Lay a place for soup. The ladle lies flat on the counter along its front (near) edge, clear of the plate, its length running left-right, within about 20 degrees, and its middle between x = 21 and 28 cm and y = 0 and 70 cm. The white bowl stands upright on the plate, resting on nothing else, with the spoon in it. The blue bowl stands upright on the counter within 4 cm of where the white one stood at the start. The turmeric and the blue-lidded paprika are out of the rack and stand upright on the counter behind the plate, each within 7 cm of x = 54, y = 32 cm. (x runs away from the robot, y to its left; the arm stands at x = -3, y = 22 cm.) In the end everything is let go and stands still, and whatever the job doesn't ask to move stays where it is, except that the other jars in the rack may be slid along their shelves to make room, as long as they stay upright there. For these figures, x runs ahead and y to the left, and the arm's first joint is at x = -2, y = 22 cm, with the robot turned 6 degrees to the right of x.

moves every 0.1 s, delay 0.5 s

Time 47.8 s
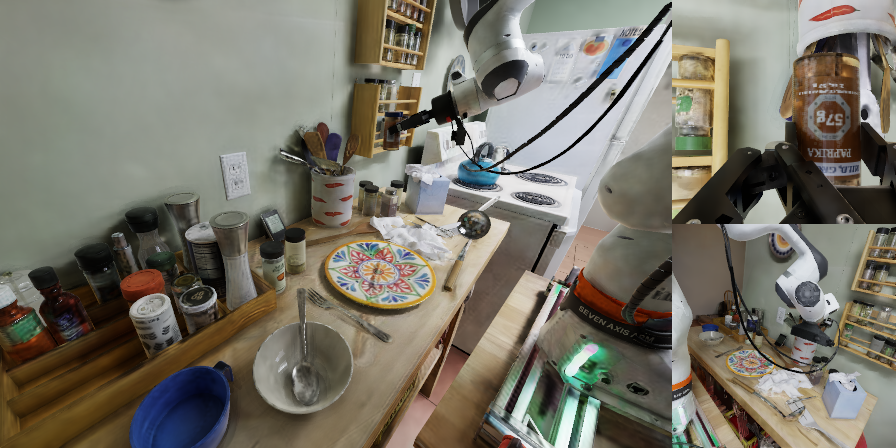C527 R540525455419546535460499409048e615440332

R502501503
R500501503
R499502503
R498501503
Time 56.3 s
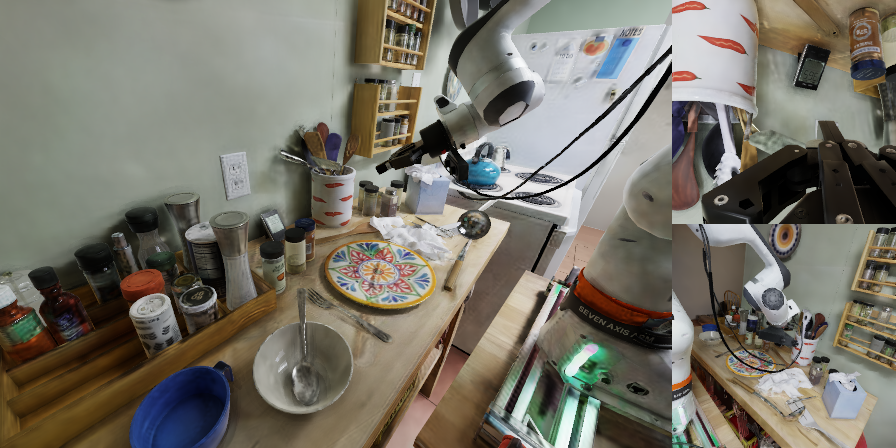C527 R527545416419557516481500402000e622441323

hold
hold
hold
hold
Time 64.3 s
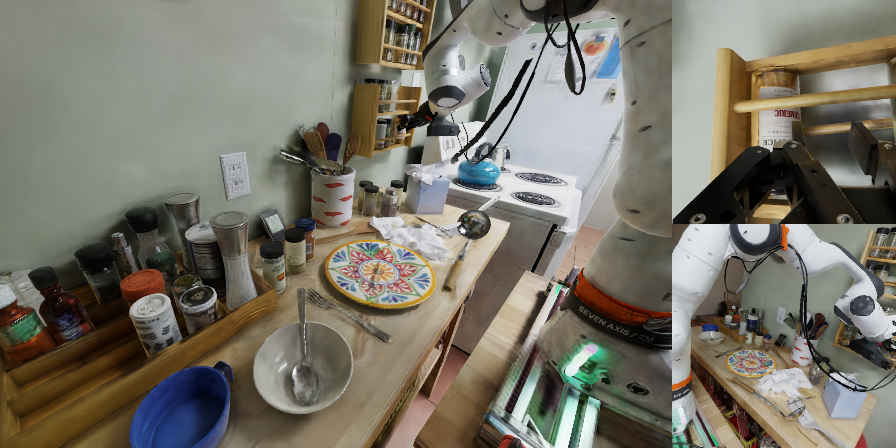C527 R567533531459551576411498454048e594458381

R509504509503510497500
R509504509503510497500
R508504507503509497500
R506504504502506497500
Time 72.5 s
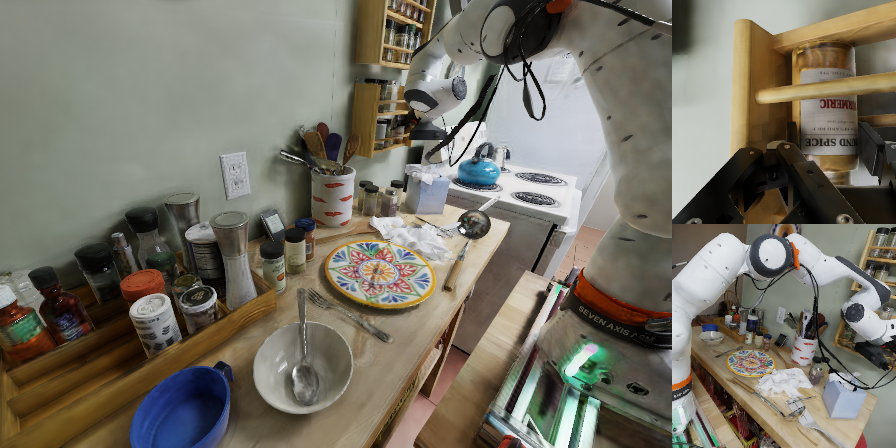C527 R566533546470540586406499467046e588469390

R504503474512496509490
R505504474512497510490
R505504475513499511490
R507504477513500511490
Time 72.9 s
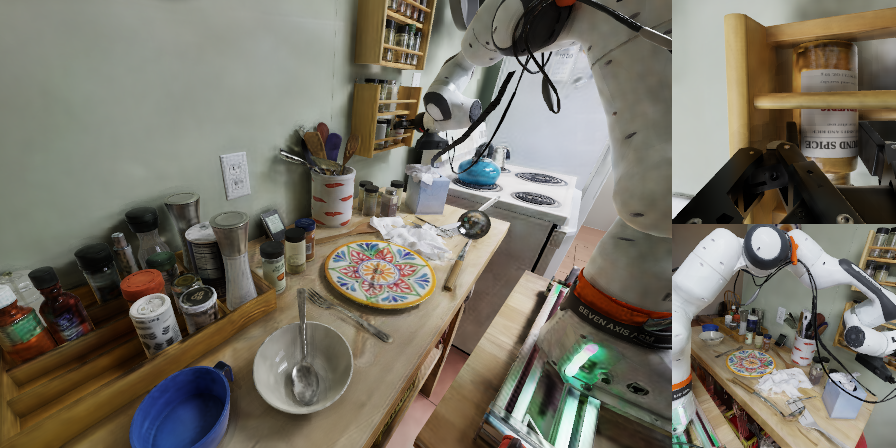C527 R565532544453522586412496453046e591466389

R508504480510501509490
R507504482507501508490
R506504484503501505490
R505504486
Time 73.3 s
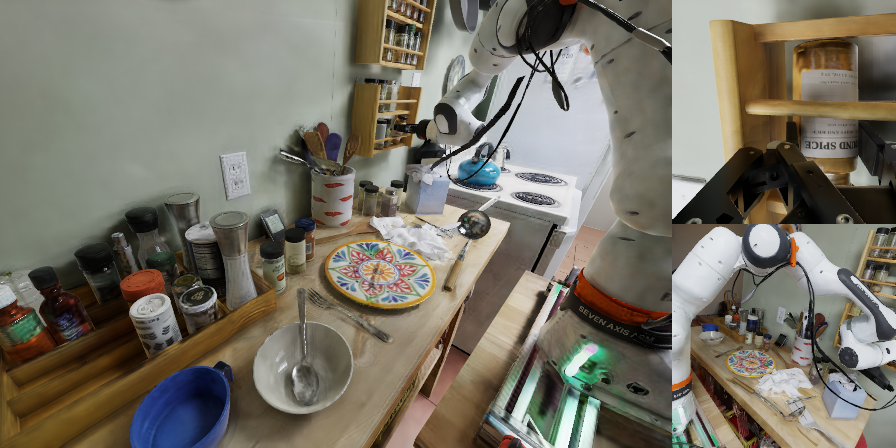C527 R565532541447502585415494447046e594466389

R504504487
R504504488
R504504488
R504504488
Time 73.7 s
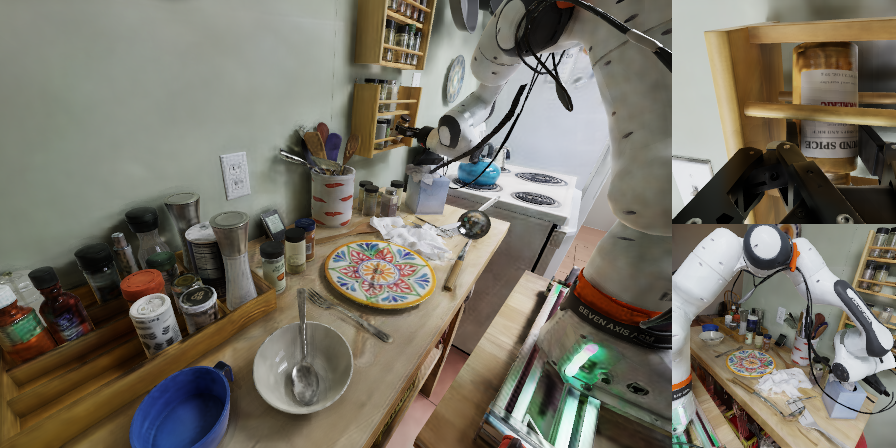C527 R566532539448491585416492447046e594466390

R503504489
R503503491
R504503494
R506503496
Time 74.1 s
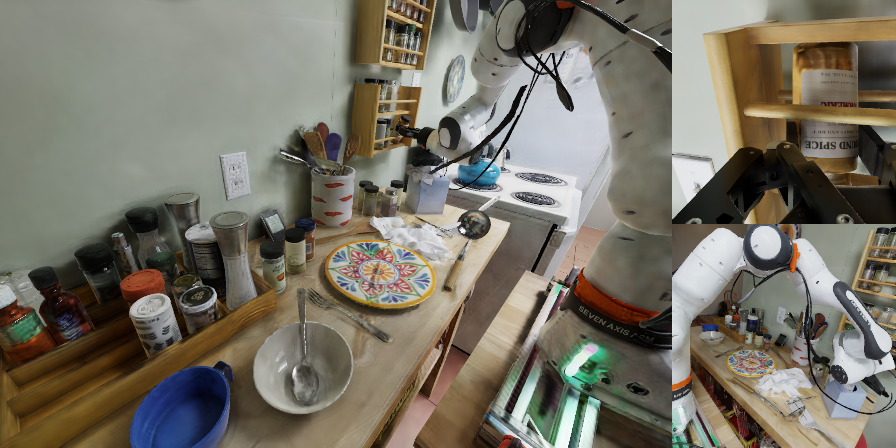C527 R566532539448489585416492447046e594466390

R507502498
R507503499
R507503500
R507503500
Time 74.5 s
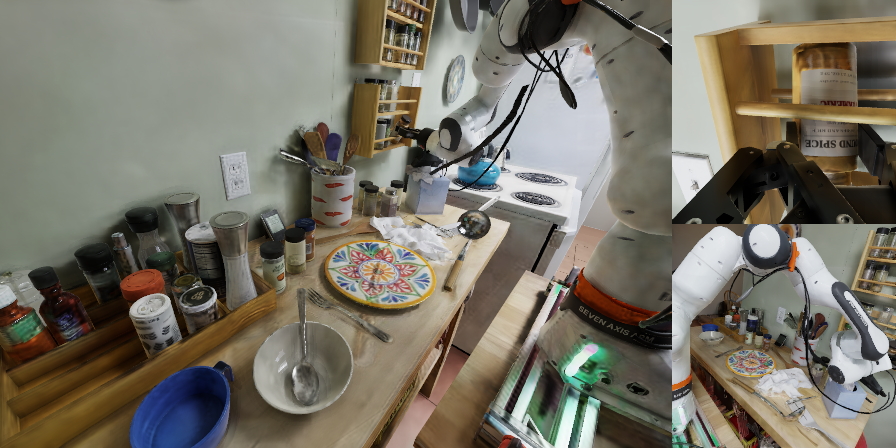C527 R566533536448488584416491447046e595466389

R507503501
R507503501
R507503501
R507503501
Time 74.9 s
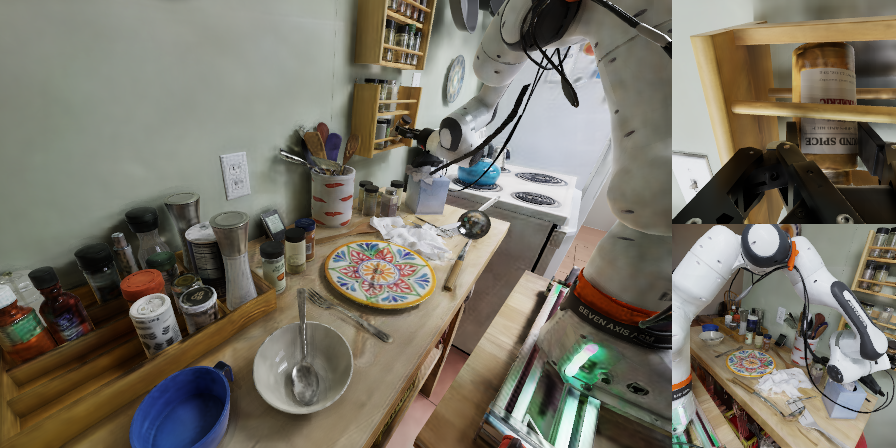C527 R566533536448488584416491447046e595465389

R507498500
R508494499
R508489499500500500490
R509485498
R512478496
R515471493499500500490
R517465491498499499490
R518461490
R518464489497498500490
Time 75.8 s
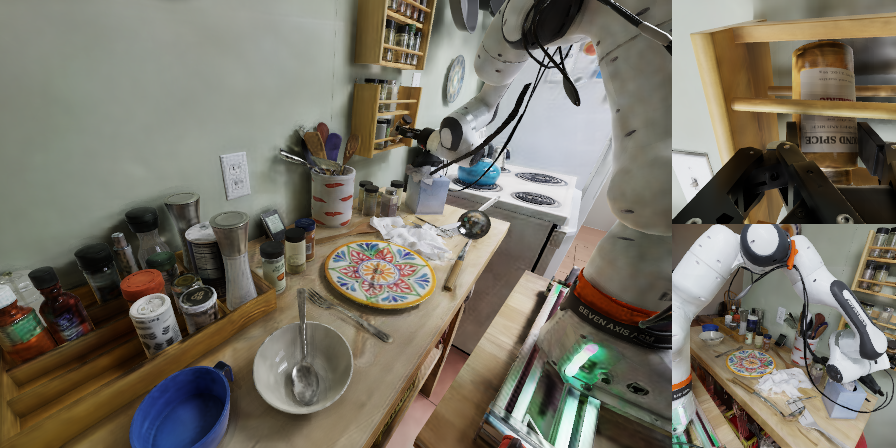C527 R566532535448488585416490447046e595464388

R518469489497498500490
R517474489496498500490
R517477489496498500490
R522475484493497497490
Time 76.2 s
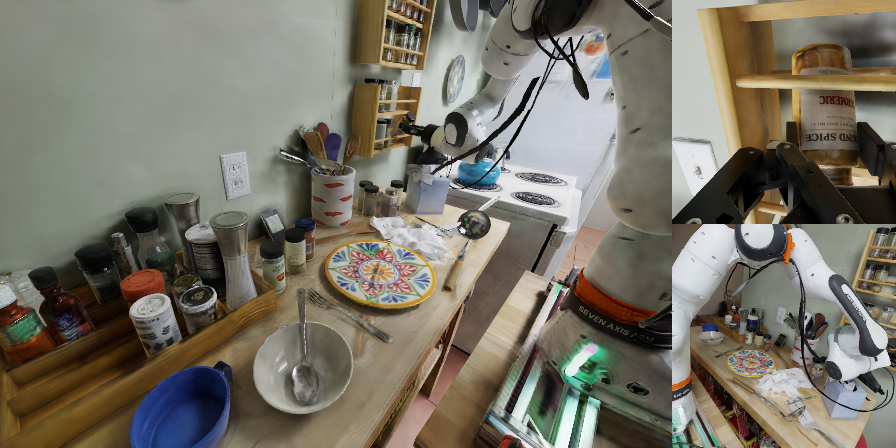C527 R569528532448489585415491447046e597461385

R526470479490497494490
R521467483492497495490
R519453476491496493490
R515445468490494490490
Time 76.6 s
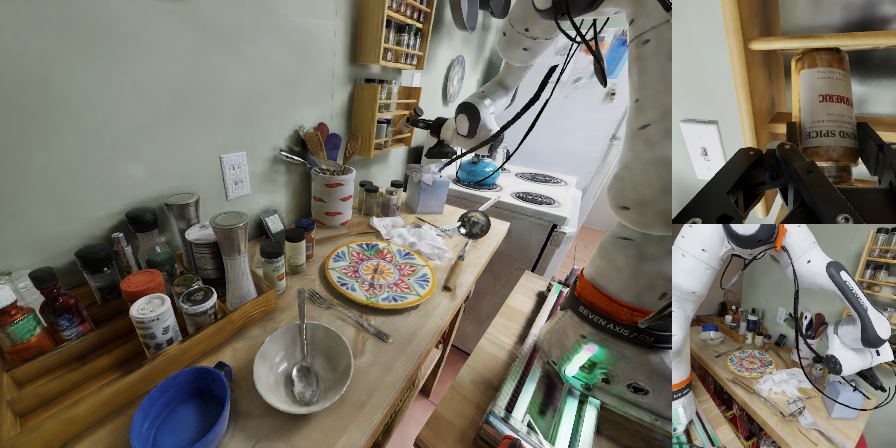C527 R574523528448493585415491447046e601455379

R502455463492492491490
R490464461495492494490
R480479462497491497490
R473491463497490498490
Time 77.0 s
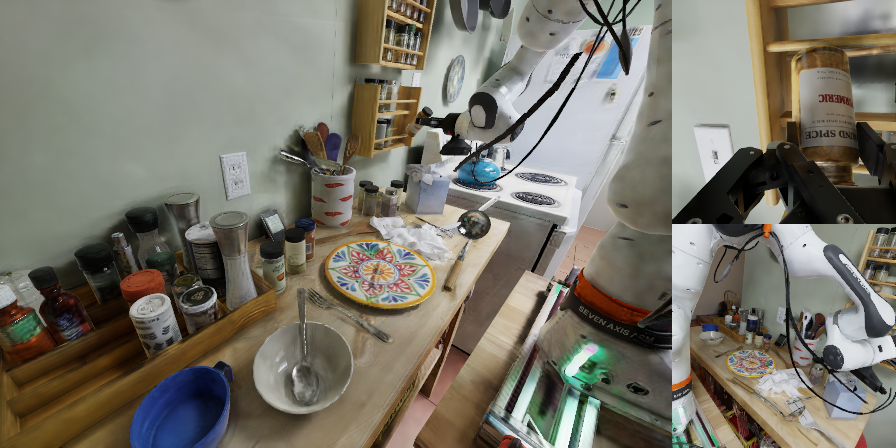C527 R581523521446506584416492447046e605450372

R472494465498490498490
R473492468498490498490
R474489468499490498490
R474487468500490498490
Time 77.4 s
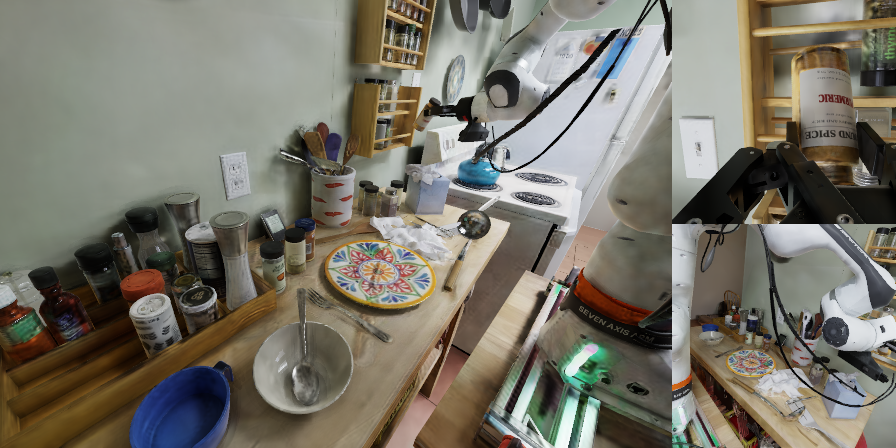C527 R582516510441518579419497441046e610444360

R475486469500490498490
R475486468500490498490
R475487468500490498490
R476487470500491498490
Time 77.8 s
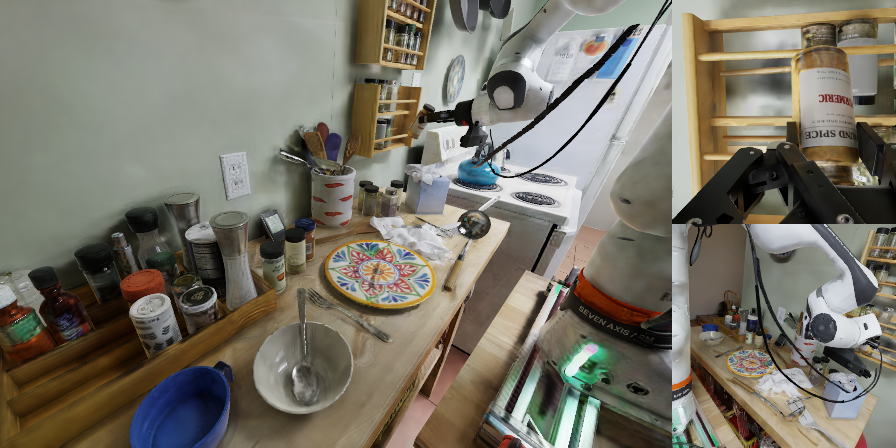C527 R574521496434524571426497433046e613442353

R476487470500491498490
R476487471499491498490
R476487472499491498490
R476488473499491498490
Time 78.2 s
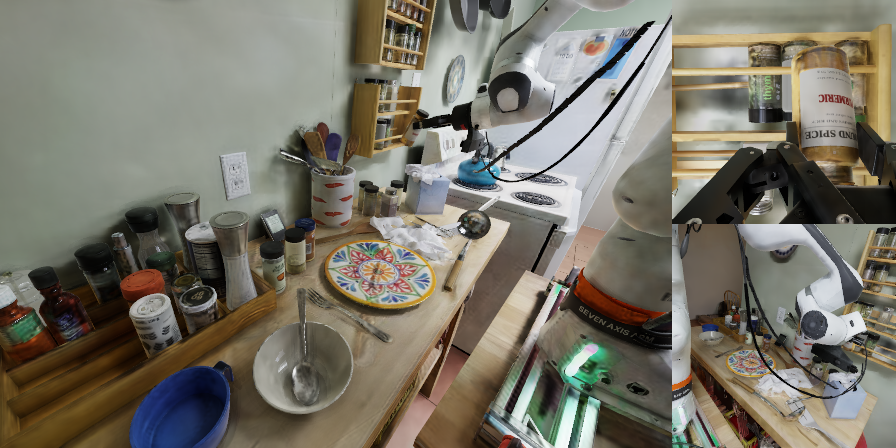C527 R566525484428529563434499425046e615441347

R475489473499492498490
R475489474498492498490
R474490475498492497490
R473491476498491497490
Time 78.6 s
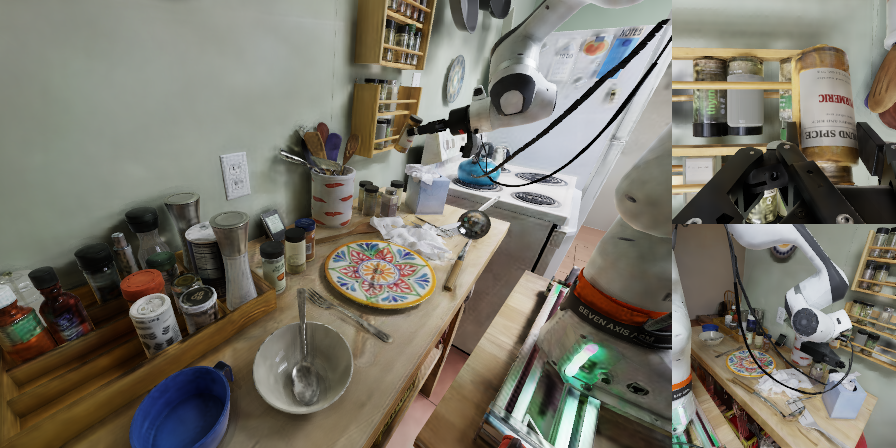C527 R558528471422533554443500418046e618440342

R473491478498492497490
R471492480498491498490
R470493480498491498490
R470493482498491498490
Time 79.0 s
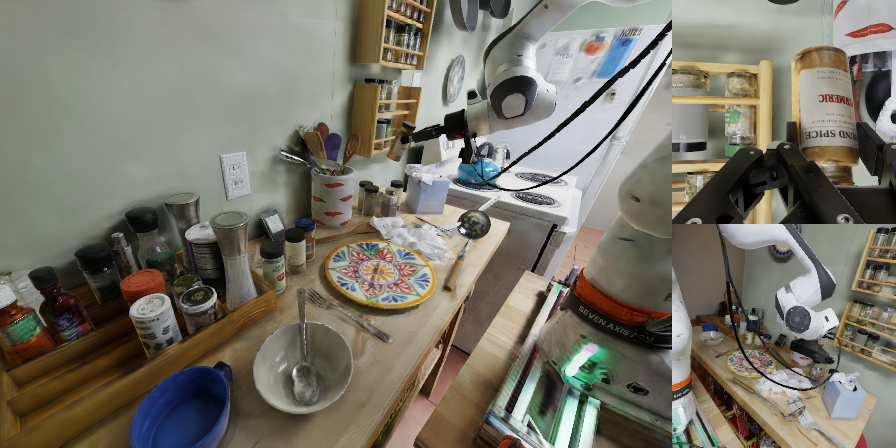C527 R549533457418537543454501411046e619440337

R468494483499490499490
R467495484499490500490
R467495486499490501490
R474492495500492502490
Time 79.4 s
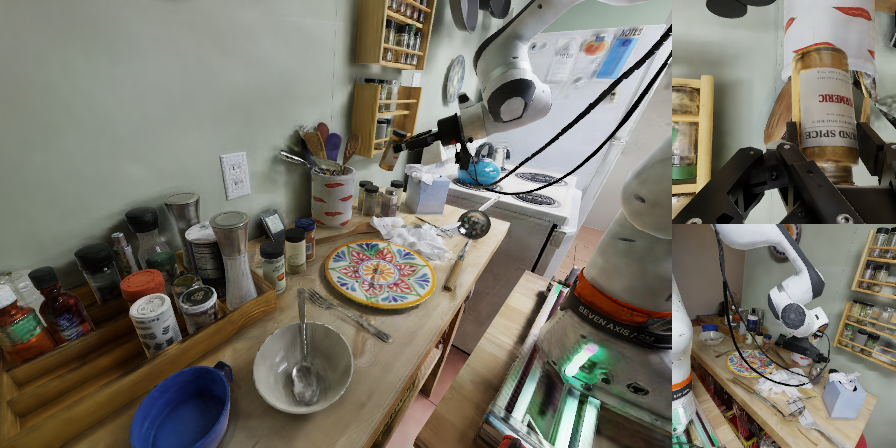C527 R542537447416542534463501407046e620440335

R476492500501493502490
R478492505501494502490
R478493506501494502490
R479492508501495502490
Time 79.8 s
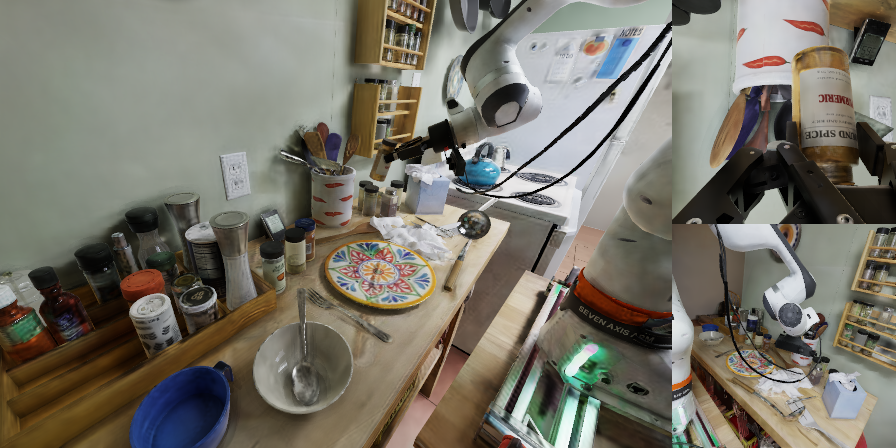C527 R534541437414545524474501404046e619440335

R481491510501495502490
R482490512501496502490
R483489514501497502490
R483488515501497502490
